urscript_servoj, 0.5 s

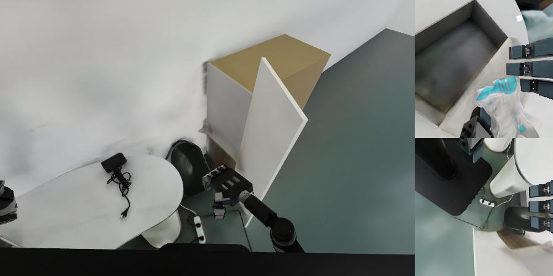R joints 85 -97 -88 -75 64 14 -85, 349 -55 168, -30 -11 -95, -95 6 30, 114, tips -111 -40 144, -161 -173 131, -136 -196 130, -109 -214 123. L joints -102 -39 -103 -15 64 -58 31, 181 953 103, 3 0 -100, -88 47 -3, 60, tips -110 55 138, -132 140 133, -94 144 136, -71 165 127. Torso joints 190. Base. Camera 42 0 956, 64 0 -77, 1 -100 2
servoj([1.4824, -1.6865, -1.5363, -1.3009, 1.1218, 0.2498, -1.4856]) # right
rq_move(0) # right
set_thumb([-0.111, -0.040, 0.144]) # right
set_index([-0.161, -0.173, 0.131]) # right
set_middle([-0.136, -0.196, 0.130]) # right
set_ring([-0.109, -0.214, 0.123]) # right
servoj([-1.7814, -0.6877, -1.7897, -0.2592, 1.1203, -1.0109, 0.5340]) # left
rq_move(120) # left
set_thumb([-0.110, 0.055, 0.138]) # left
set_index([-0.132, 0.140, 0.133]) # left
set_middle([-0.094, 0.144, 0.136]) # left
set_ring([-0.071, 0.165, 0.127]) # left
set_torso([0.190])
set_base([0.000, 0.000, 0.0000])

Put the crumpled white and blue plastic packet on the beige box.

set_thumb([-0.112, -0.040, 0.144]) # right
set_middle([-0.137, -0.196, 0.130]) # right
servoj([-1.7416, -0.6948, -1.8125, -0.2052, 1.0970, -1.0231, 0.5634]) # left
rq_move(124) # left
set_index([-0.132, 0.140, 0.132]) # left
set_middle([-0.093, 0.143, 0.136]) # left
set_ring([-0.071, 0.164, 0.127]) # left
set_base([0.000, 0.000, 0.0001])
